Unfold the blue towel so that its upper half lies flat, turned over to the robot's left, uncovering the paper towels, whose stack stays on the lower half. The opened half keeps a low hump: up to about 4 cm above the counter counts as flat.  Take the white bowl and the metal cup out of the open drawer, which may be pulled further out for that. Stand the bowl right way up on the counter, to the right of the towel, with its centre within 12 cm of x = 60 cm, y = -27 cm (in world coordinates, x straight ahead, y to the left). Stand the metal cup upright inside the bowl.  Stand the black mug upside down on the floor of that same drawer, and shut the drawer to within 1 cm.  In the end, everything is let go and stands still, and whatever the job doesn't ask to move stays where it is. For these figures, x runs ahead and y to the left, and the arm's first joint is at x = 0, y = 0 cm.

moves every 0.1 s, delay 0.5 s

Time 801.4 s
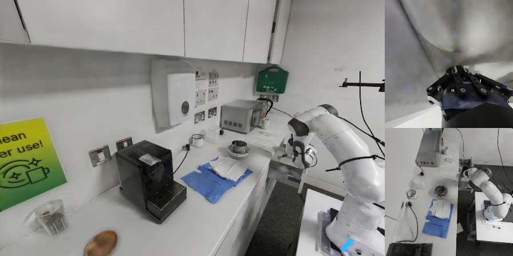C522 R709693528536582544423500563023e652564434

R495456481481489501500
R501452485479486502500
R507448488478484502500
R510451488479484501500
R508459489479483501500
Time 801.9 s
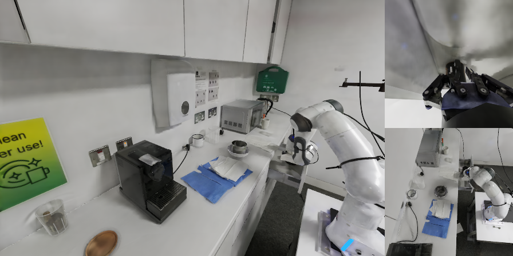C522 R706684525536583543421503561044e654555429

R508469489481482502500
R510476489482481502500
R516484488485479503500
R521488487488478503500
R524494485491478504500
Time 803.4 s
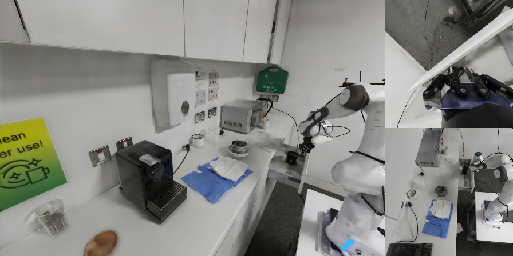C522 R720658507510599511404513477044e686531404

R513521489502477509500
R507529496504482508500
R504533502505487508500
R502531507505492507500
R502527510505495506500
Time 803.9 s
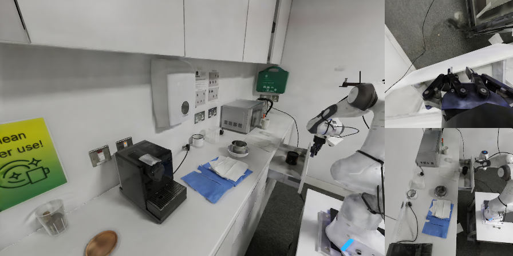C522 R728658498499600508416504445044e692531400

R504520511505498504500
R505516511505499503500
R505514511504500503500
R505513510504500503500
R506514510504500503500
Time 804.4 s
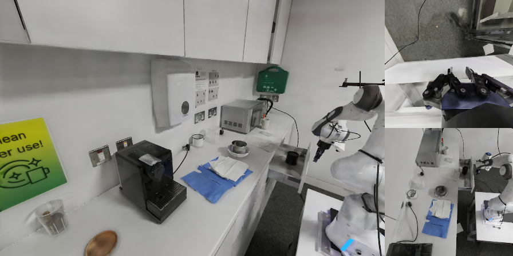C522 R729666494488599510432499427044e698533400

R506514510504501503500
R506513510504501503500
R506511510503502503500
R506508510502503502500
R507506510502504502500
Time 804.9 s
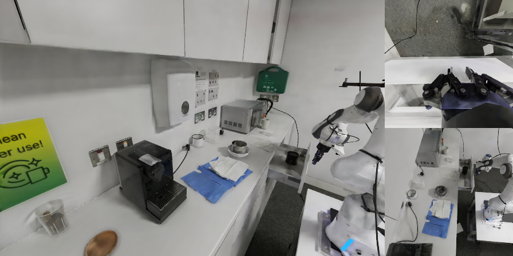C522 R728671495484598512437499422044e701535401

R507504511502504501500
R507504511502504501500
R507504511502504501500
R507504510502504501500
R505503508501503501500
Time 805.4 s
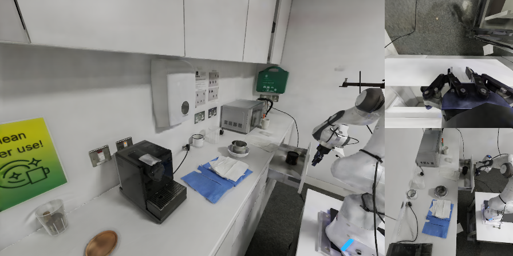C522 R727673494482598513439499421044e704537402

R503502505
R501501503
hold
hold
R499499499
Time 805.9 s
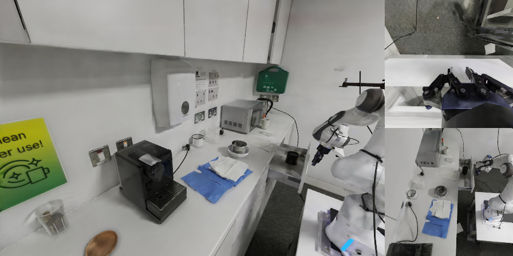C522 R729674496482597515438500422044e705538402

R499499498
R500499498
R500499498
R500499498
R500499498
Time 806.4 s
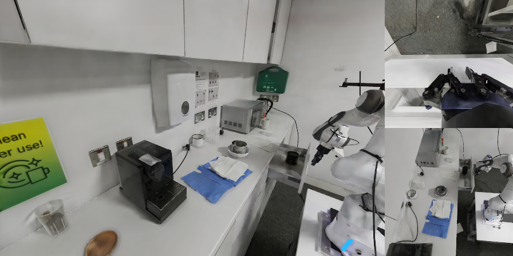C522 R729675498481597516436500423044e706539403

R500499498
R495499502
R490499506
R488499508
R488499509
R488499511
R488499512
R481502518502500502500
R472504526504500505500
R463507534507500508500
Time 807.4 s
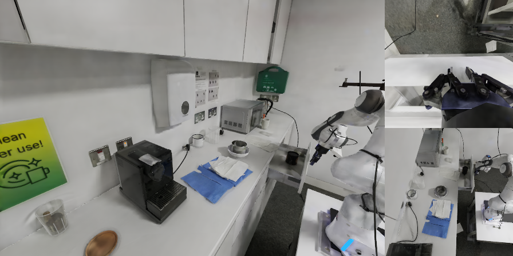C522 R727675499481597515436500423044e705539404

R455510540509501511500
R451512544511501513500
R451514544512500514500
R453514543512499514500
R457514542512499514500
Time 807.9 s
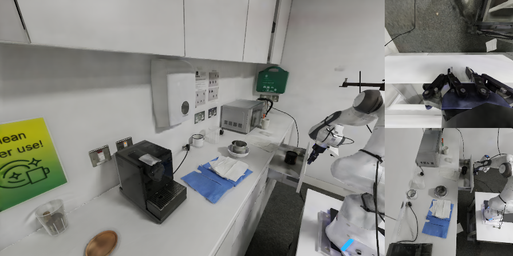C522 R723674502480597516437500422044e705540405

R459513542512499514500
R461512542513499514500
R461511542512499513500
R464510540511500511500
R471508533509500509500
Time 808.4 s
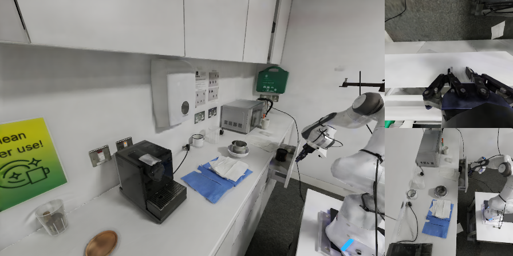C522 R707677514468591526436499423044e708545409

R475506529507500506500
R479504526505500504500
R482503523504500503500
R484502521503500502500
R487502518503500501500
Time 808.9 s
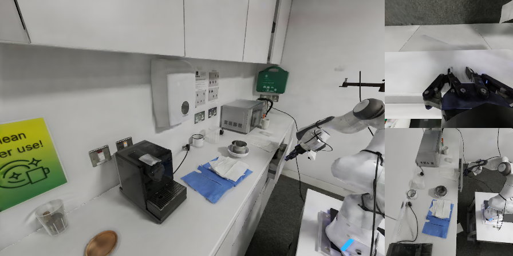C522 R693680525457583535436499423044e715554413

R488502517
R489502516
R489502516
R491502514
R491502515
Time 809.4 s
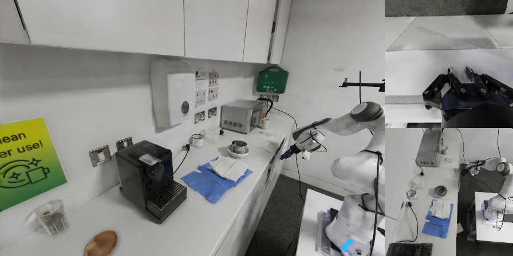C522 R687681530453580537437499423044e716559416

R490502515
R491502514
R493502513
R495502511
R496502510
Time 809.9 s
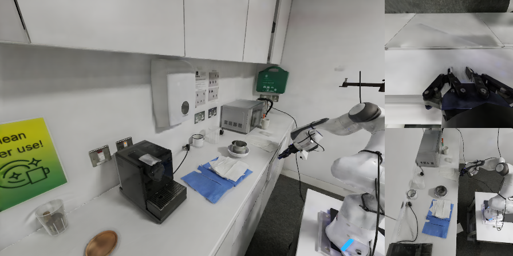C522 R684681533453580537437499422044e715560417

R497503509
R497503509
R497503508
R497502506
R499502504
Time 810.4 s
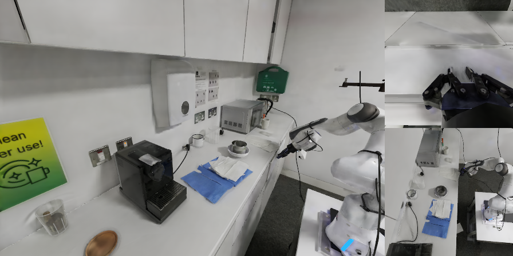C522 R683681534453580538437500422044e714561418

hold
R502501499
R503501498
R502500497
R502500497
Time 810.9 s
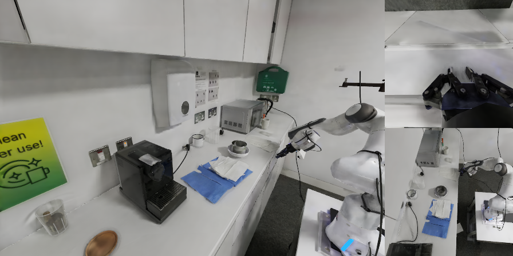C522 R681681536453579539436500423044e713562420

R502500497
R502500497
R502500497
R502500497
R509496491500500500540
R517492484500500500540
R523484478500500500540
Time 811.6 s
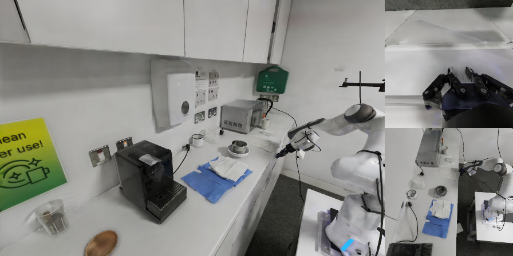C522 R681682537453579539436500423044e713562420

R525477473499499501532
R522469470499499501524
R518463468498498500515
R515462467497498500506
R513462467497498500500
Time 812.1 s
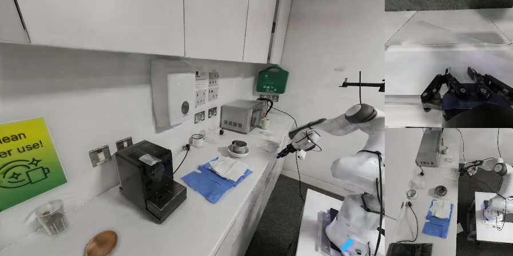C522 R683682537453579540436501423056e713562420

R510467469497498500500
R508472471497498500500
R503482475497498499500
R499489480497498499500
R496493483497498500500
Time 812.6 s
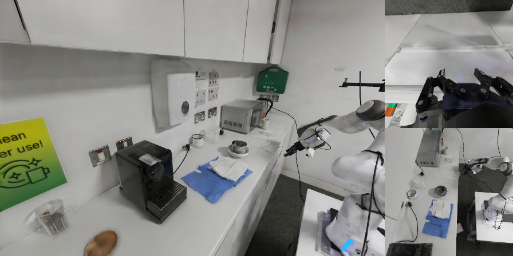C522 R694672532453578542435502424088e718556411

R495495485
R496495486
R496494487
R497494489
R499495492
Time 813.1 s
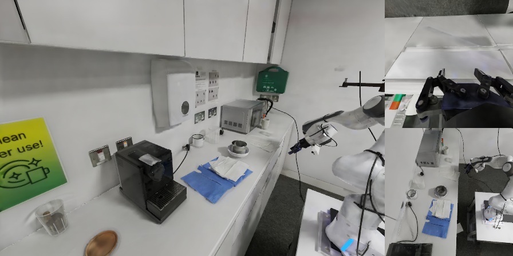C522 R699665527453578541435502424088e717550406

R499497495
hold
hold
R500501502
R500501503
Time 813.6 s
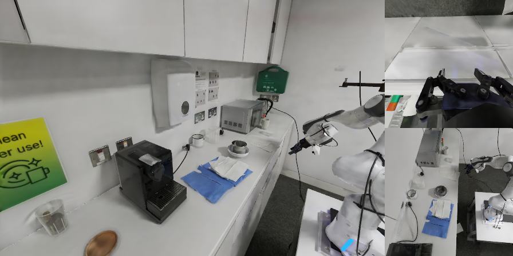C522 R697665525452579539436500423088e717548404

R501501503
R501501503
R501501503
R501501503
R501501503
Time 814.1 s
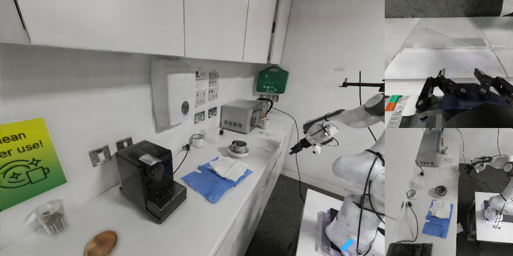C522 R697664523452579538437500422088e716547403

R501501503
R501501503
R501501503
R501501503
R500501503
R500501502
R500501502
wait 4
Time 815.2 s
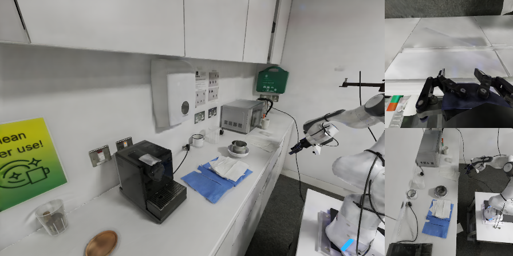C522 R697664524452579539436499423088e716547404

done
